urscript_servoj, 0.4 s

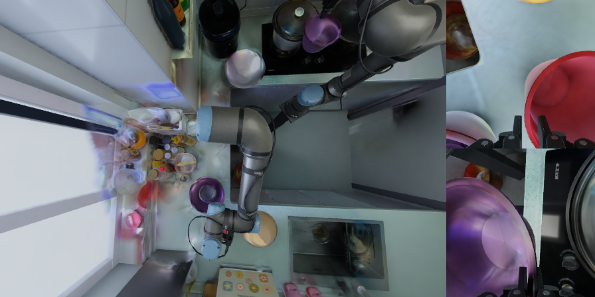R joints -108 -88 -88 -119 98 -80, 308 -413 331, -34 28 -90, 78 -45 -43, 8. L joints 53 -98 -106 -59 88 -79, -351 656 173, -10 10 -99, -66 74 14, 19. Camera -84 366 1000, 11 4 -99, -52 -85 -9
servoj([-1.8913, -1.5404, -1.5383, -2.0801, 1.7081, -1.3941]) # right
rq_move(232) # right
servoj([0.9243, -1.7121, -1.8519, -1.0322, 1.5294, -1.3871]) # left
rq_move(199) # left

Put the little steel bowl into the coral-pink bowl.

rq_move(255) # right
servoj([0.8045, -1.6503, -1.8138, -1.2095, 1.5424, -1.5063]) # left
rq_move(162) # left
